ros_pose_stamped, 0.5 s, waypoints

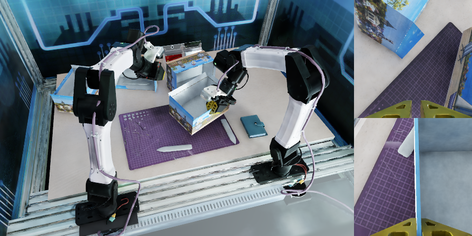R 231 -116 123, -19 55 -81, 90 43 8, 2. L 409 41 180, 29 -59 -75, -68 -68 28, 8. Camera -438 176 856, 67 -16 -73, -24 -97 -1
right_pose: {position: {x: 0.2307, y: -0.1156, z: 0.1228}, orientation: {x: -0.498, y: -0.811, z: -0.196, w: 0.236}}
right_gripper: {position: 0.0019}
left_pose: {position: {x: 0.4093, y: 0.0413, z: 0.1804}, orientation: {x: 0.881, y: -0.314, z: 0.252, w: 0.247}}
left_gripper: {position: 0.0079}

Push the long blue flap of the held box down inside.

right_pose: {position: {x: 0.2247, y: -0.1147, z: 0.1128}, orientation: {x: -0.511, y: -0.799, z: -0.169, w: 0.267}}
right_gripper: {position: 0.0000}
left_pose: {position: {x: 0.4014, y: -0.0074, z: 0.1603}, orientation: {x: 0.825, y: -0.497, z: 0.192, w: 0.188}}
left_gripper: {position: 0.0072}
